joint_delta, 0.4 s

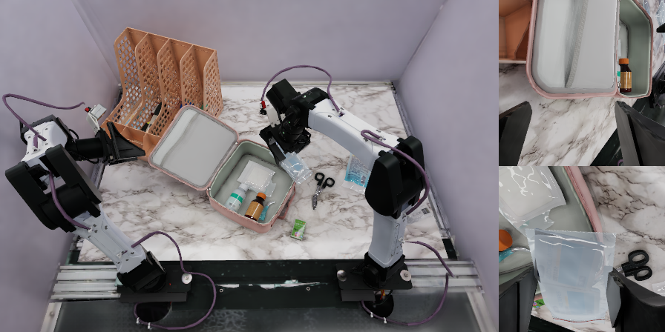R joints 35 113 101 -62 -1 -2, 334 -71 134, 19 16 -97, 58 -81 -2, 60. L joints 36 110 84 -74 66 43, 326 367 165, 46 -78 -42, -28 -58 77, 79. Camera -114 44 854, 49 -1 -87, -1 -100 0

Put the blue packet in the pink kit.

R603692787415468311459 L500500500500500500499
